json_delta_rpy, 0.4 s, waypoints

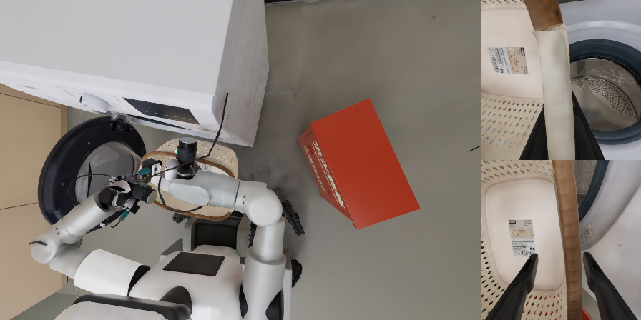R 316 63 677, 42 36 -83, 90 -24 35, 41. L 251 200 617, 36 -19 -91, 28 96 -9, 10. Camera 310 -192 1236, 0 16 -99, 3 -99 -16

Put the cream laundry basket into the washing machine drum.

{"right": {"position": {"x": -34.8, "y": 7.9, "z": 55.6}, "rotation": {"roll": 4.6, "pitch": 3.0, "yaw": 9.2}}, "left": {"position": {"x": -38.4, "y": 54.3, "z": -13.4}, "rotation": {"roll": 2.0, "pitch": 3.2, "yaw": 12.4}, "grip": 0.00}}
